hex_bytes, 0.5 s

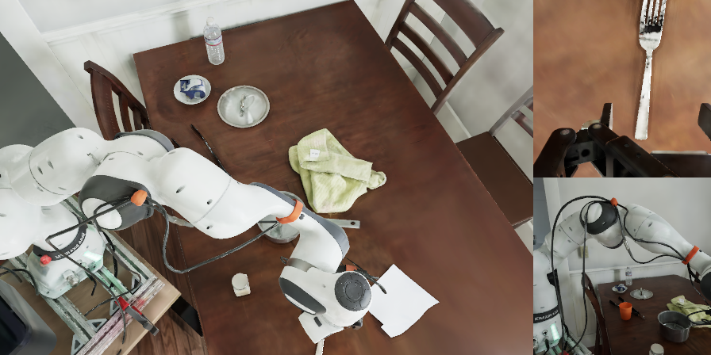R 152 1039 109, 0 100 -4, 98 -1 -20, 80. Camera 1123, 0 89 45, 100 0 0

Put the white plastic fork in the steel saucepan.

7FF7FD803804808800187
